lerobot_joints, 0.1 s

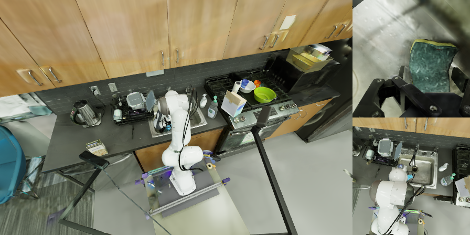R joints -14 29 7 -136 -14 164 -25, 481 -38 23, -2 1 -100, -51 86 2, 81. Camera -347 190 1269, 59 -25 -77, -39 -92 0
{"j1.pos": -13.9, "j2.pos": 29.3, "j3.pos": 6.6, "j4.pos": -136.2, "j5.pos": -13.7, "j6.pos": 164.3, "j7.pos": -25.4, "grip.pos": 91}

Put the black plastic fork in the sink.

{"j1.pos": -14.0, "j2.pos": 28.9, "j3.pos": 6.6, "j4.pos": -136.9, "j5.pos": -14.1, "j6.pos": 165.5, "j7.pos": -25.3, "grip.pos": 90}
